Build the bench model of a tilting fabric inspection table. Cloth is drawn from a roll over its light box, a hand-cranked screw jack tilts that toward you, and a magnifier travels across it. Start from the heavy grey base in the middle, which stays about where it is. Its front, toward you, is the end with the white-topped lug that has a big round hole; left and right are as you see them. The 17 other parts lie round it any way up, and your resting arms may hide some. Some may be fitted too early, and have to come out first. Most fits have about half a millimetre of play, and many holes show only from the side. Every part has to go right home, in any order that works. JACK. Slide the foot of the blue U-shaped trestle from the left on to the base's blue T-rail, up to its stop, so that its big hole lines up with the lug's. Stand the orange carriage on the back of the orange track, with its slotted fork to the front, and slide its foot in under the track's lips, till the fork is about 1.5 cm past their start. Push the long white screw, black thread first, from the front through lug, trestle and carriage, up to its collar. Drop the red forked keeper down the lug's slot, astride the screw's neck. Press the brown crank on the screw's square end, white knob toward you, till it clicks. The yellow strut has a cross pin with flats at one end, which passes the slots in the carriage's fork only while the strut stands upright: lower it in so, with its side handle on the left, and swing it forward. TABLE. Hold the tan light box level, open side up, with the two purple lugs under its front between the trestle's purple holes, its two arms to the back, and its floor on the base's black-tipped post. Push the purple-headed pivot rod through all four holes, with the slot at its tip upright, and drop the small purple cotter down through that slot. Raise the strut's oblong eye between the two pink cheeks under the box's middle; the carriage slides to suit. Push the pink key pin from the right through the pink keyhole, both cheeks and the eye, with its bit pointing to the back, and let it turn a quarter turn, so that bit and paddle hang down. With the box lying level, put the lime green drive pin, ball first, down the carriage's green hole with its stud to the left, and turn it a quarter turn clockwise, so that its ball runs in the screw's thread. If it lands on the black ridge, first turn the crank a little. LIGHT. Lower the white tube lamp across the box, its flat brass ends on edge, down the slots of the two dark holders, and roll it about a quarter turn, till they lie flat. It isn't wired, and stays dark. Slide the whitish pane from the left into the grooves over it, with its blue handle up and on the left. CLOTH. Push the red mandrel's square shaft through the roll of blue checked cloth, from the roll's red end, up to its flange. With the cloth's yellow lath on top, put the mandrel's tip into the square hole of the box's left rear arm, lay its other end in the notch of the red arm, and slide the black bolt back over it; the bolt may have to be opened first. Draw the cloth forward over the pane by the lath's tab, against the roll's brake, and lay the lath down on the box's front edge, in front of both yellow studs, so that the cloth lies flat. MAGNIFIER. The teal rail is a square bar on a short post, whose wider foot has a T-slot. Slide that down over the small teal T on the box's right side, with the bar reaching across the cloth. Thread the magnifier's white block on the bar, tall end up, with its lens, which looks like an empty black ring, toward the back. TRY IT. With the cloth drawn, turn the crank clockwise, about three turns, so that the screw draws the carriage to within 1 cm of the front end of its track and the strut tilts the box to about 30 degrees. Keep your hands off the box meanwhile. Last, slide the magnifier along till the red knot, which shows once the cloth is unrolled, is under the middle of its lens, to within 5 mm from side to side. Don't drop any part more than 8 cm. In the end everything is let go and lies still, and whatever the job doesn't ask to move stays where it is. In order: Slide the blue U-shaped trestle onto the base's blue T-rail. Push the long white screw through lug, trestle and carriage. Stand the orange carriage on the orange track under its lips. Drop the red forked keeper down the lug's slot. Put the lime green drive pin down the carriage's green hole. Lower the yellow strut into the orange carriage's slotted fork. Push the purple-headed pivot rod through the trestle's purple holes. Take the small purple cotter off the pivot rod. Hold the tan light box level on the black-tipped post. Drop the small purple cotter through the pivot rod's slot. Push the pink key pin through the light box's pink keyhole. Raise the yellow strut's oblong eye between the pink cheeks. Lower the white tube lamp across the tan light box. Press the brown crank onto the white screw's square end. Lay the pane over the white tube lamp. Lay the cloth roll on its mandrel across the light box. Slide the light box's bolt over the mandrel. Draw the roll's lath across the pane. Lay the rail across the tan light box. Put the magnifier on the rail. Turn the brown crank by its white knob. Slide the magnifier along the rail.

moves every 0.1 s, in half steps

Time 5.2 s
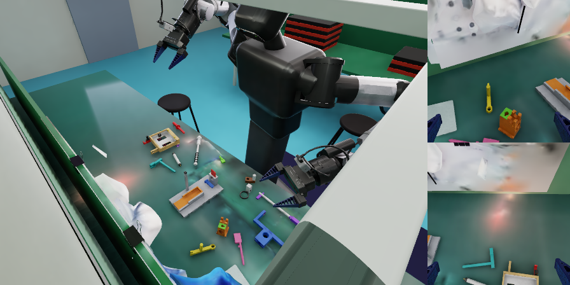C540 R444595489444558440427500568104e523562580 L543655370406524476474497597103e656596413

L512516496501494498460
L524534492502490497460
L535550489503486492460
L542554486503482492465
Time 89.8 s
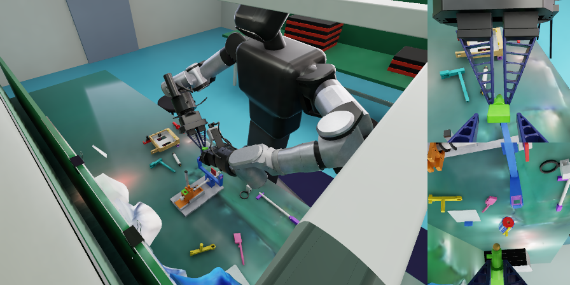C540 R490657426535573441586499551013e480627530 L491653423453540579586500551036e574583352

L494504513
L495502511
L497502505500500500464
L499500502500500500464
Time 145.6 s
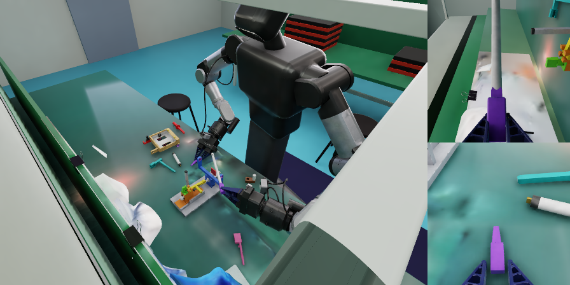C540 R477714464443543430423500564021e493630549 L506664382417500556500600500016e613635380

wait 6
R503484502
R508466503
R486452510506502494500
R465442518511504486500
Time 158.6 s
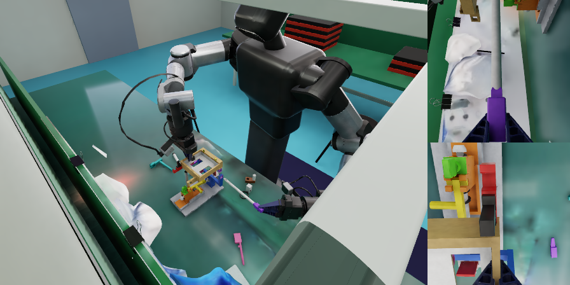C540 R474673424504600496433506574006e468592488 L541684374400500507500600500016e631638414

R499512502
R502512501
R502510501
R500510500
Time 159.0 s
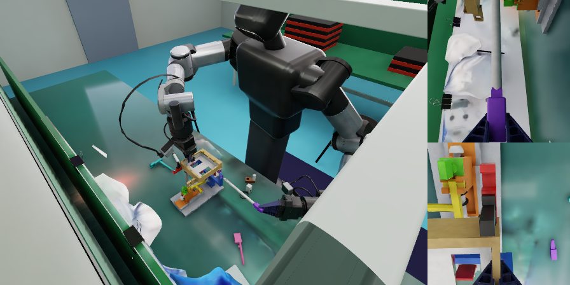C540 R473675425504600496433506574006e468592488 L541684374400500507500600500016e631638414

R502510501
R502508501
R501504503
R501506503503500502495
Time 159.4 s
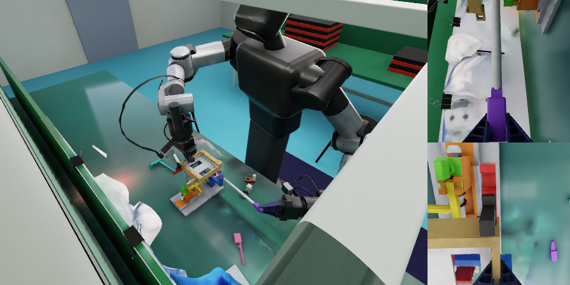C540 R473676425503600496433505574006e468593488 L541684374400500507500600500016e631638414

R500508500505500503495
R501504498
hold
hold
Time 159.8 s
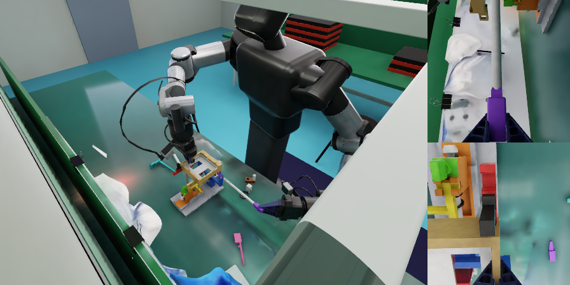C540 R473677425502600498433503575006e469593486 L541684374400500507500600500016e631638414

hold
R500504500
R503508499502498501495
R503510499
R503510499502500501495
R500512500502500504495
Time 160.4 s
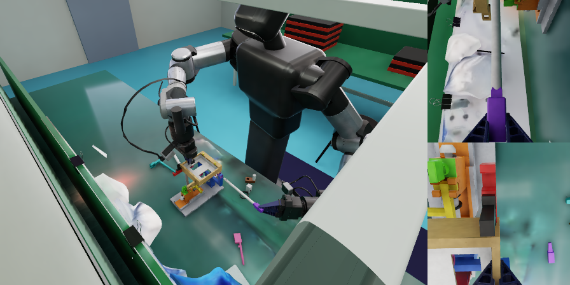C540 R473678425501600499433501574006e469594485 L541684374400500507500600500016e631638414

R503510499
R503504499
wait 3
R501502498
hold
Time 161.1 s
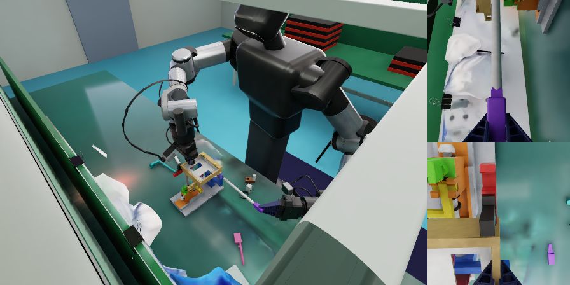C540 R474679425500600500433500574006e470594484 L541684374400500507500600500016e631638414

hold
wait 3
L496500507
L490500512
L491500514
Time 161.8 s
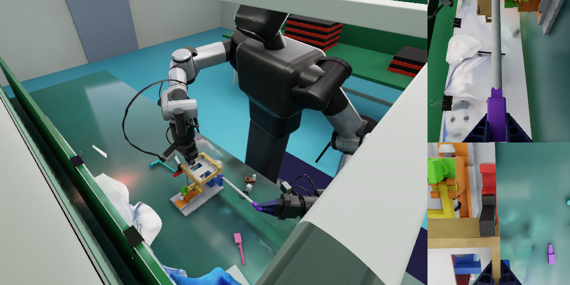C540 R474679425500600500433500574006e470594484 L539684375400500507500600500016e631638415

L494502513
L492502512
L491502514
L492502512
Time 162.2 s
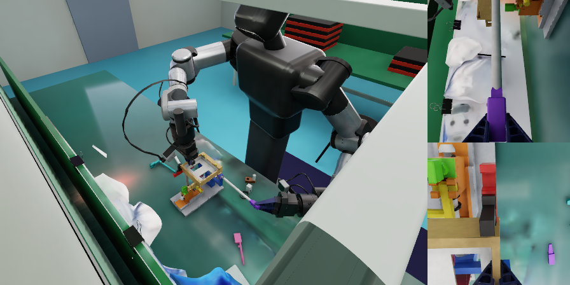C540 R474679425500600500433500574006e470594484 L537684377400500507500600500016e631639417

L495502511
L496502510
L496502510
L494502510
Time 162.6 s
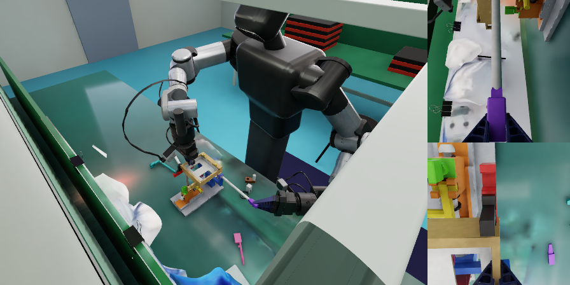C540 R474679425500600500433500574006e470594484 L536684379400500507500600500016e631639418

L495502508
L498502506
L502502504
L502502504
L502502504
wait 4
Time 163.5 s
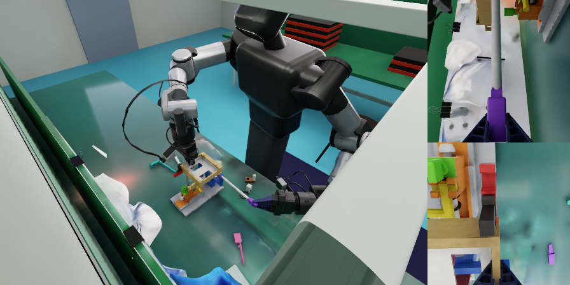C540 R474680425500600500433500574006e470594484 L536684380400500507500600500016e631639419

L491500511
L482500521
L468500536
L458500544
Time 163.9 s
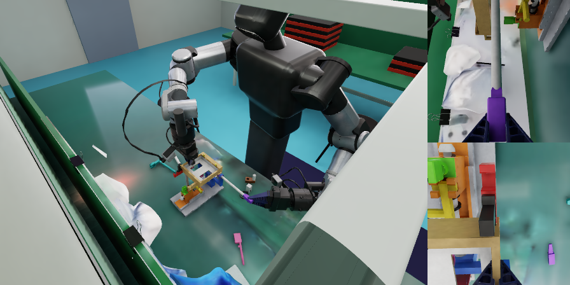C540 R474680425500600500433500574006e470594484 L531684386400500507500600500016e630639422

L456498548
L457498546
L458498544
L464498539
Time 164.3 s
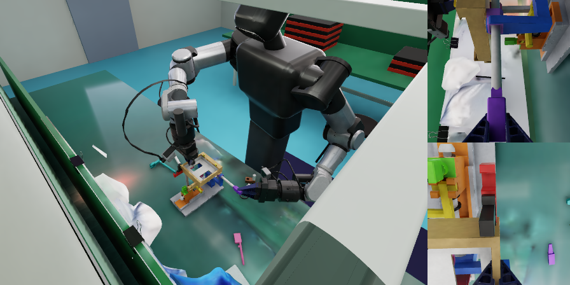C540 R474680425500600500433500574006e470594484 L522684395400500507500600500016e628640428

L473500528e498500506
L477500521e500500500
L481500519
L488500511
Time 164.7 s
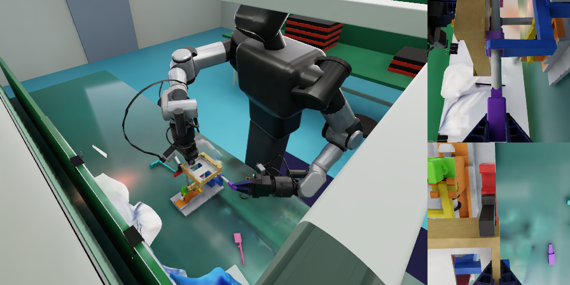C540 R474680425500600500433500574006e470594484 L518684400400500507500600501016e627641429

L490500508
L490500508
L489500510
L490500508
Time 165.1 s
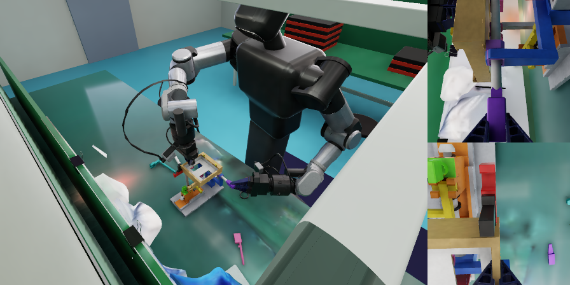C540 R474680425500600500433500574006e470594484 L516684402400500507500600501016e627641430

L491500506
L491500506
L491500506
L491500506
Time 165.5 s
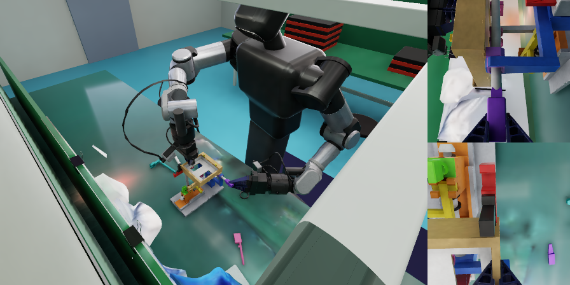C540 R474680425500600500433500574006e470594484 L515684404400500507500600501016e626641431

L493500503
hold
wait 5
L494500506
L490500512
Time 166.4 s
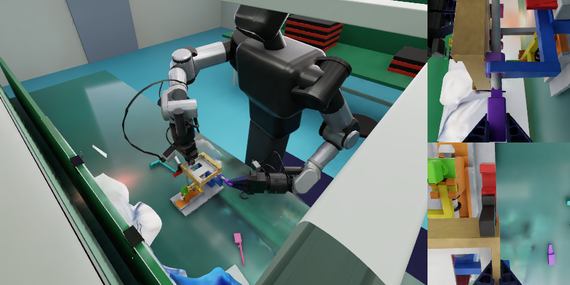C540 R473680425500600500433500574006e470594484 L513684405400500507500600501016e626642431

L489500514
L491500511
L492500509
L492500509
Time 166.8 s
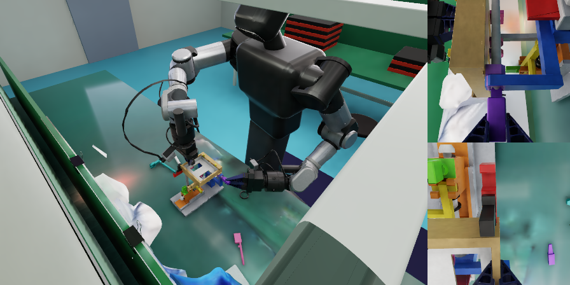C540 R473680425500600500433500574006e470594484 L511684407400500507500600501016e625642433

L492500509
L492500509
L495500508
L498500503e506498494
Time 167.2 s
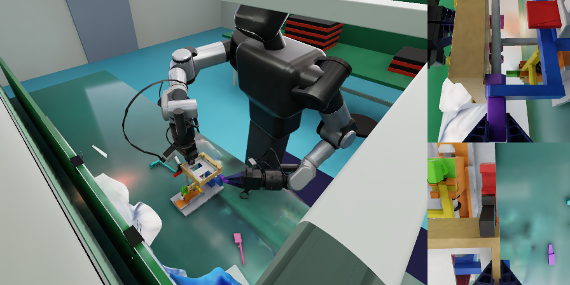C540 R474680425500600500433500574006e470594484 L510684408400500507500600501016e624642433

Le507498493
hold
hold
hold
R500500500500500500514 L500500500498500499522
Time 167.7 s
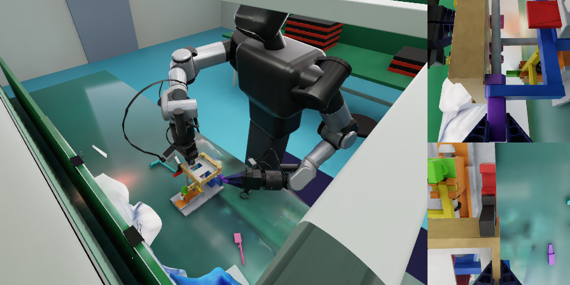C540 R474679425500600500433500574007e470594484 L510684408400500507500600500018e625642433

R500500500500500500509 L500500500498500499522
R500502500500500500505 L502500501500500500516
hold
hold
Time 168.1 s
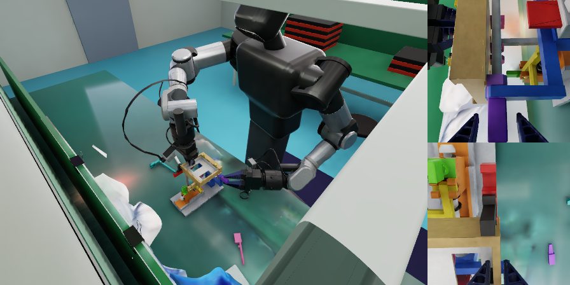C540 R474680425500600500433500574014e469594485 L510684409400500507500600500036e625642433

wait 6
R499482502 L517500499
R499464502 L534500498
R491446511495500504518 L552506486500500493500
R487440525491500506518 L561508475501500487500
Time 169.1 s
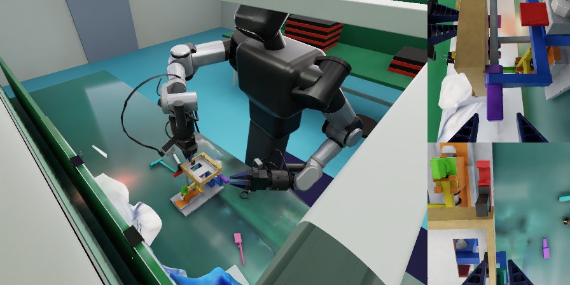C540 R472672427498600498433500574025e467591489 L518685408400504507504600501036e629639431

R481470545485500509510 L536512466503502481500
R480502558480498513500 L507514462503504476500
R483518568481496514500 L494508465502506478500
R495528561480496516500e491524601 L490506467501506479500
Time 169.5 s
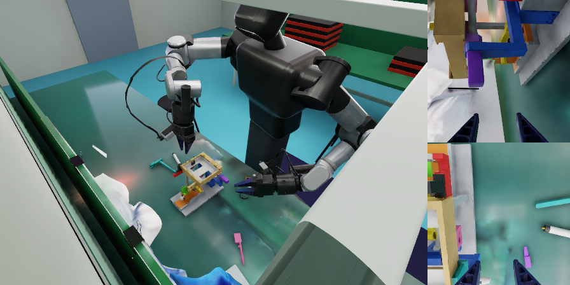C540 R467672438487598483432504574031e463589508 L521688400403521510521598504036e636633420

R501540558480496516500e500534597 L491506466501504477500
R508540555483496513500 L492506469502504478500
R514544549480496516500 L492504464503506476500
R523552546478494519500 L492506457504506472500
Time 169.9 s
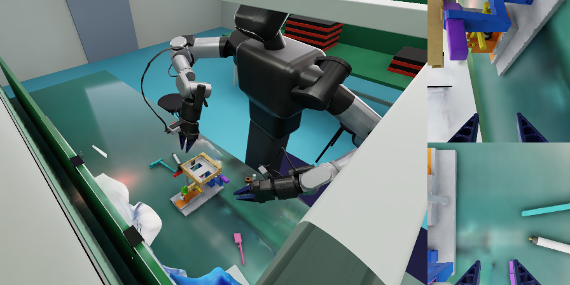C540 R467681447474591468430505571031e464595526 L521691392409539514541591507036e638626399

R530542535488494511500 L492500469500504481500
R530530531487496513500 L495500463502506478500
R523524527478496524500 L498508444506506468500
R529524528488496511500e528540546 L492498457499504483500
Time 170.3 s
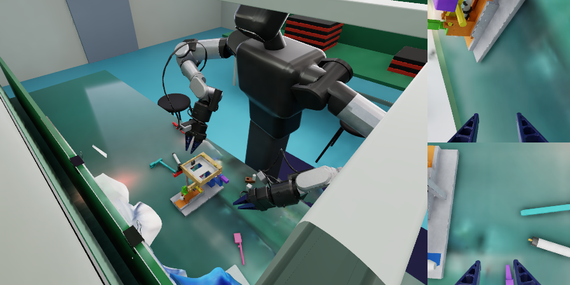C540 R471687453464582456427505568031e469603537 L521693382418555517557582508036e630611373

R525516523490496508500e528534542 L498500463501504484500
R510506518483496520500 L505506447504504474500
R522516528486498515500 L499502431498506477500
R523520531484498514500 L504506438500506478500
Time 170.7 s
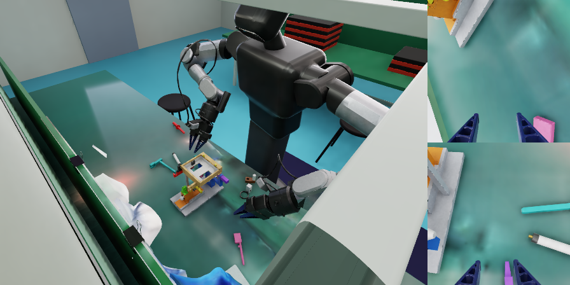C540 R474688456456571445424503565031e476610546 L522694372429567521570571508036e619598360

R518520531482496517500 L507508433500504474500
R518524535487498513500 L504504438500504478500
R518534540483498515500 L501504442500504474500
R519544548476498523500 L506508438501504465500
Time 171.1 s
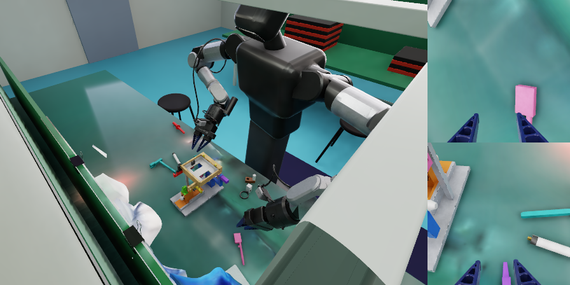C540 R477692461448553433422503563031e485616555 L525696360445580525583555508036e606589354

R519570545484498518500e573548534 L500502436497504467500
R511576528491498511500e559550511 L497502448497504472500
R496558517492502509500 L497502472500504478500
R497532512497502505500 L495500471497500475500
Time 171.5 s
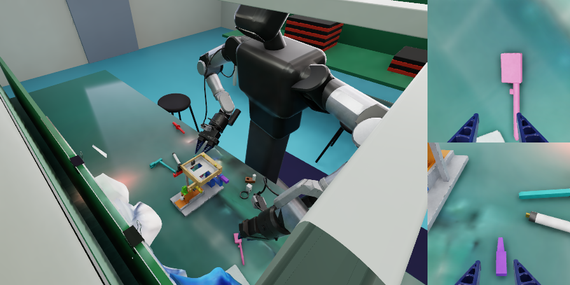C540 R479704466445543428421502562031e496624558 L526698351464590525593535507036e595586351

R497510505 L498504470500500467500
L492500471501502465500
L492500471499500464500
L492508483499500476500
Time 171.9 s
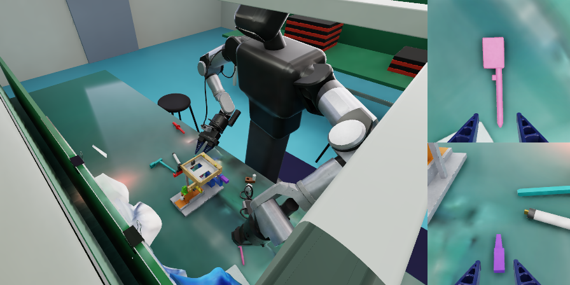C540 R479705466445543429421501562031e496625558 L527699347488596526599510507036e582588351

L491512492498500489500
L499516497498498492500
L494512501
L496510500500500496500
